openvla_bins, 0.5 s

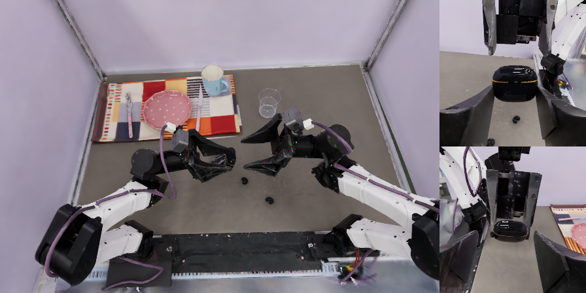R 71 14 731, -99 -3 -15, -5 -85 52, 72. L 16 31 764, 96 -19 -21, 3 82 -58, 54. Camera 951, -5 -50 -87

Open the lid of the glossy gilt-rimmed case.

121 128 128 128 128 128 208 128 127 127 129 129 128 37
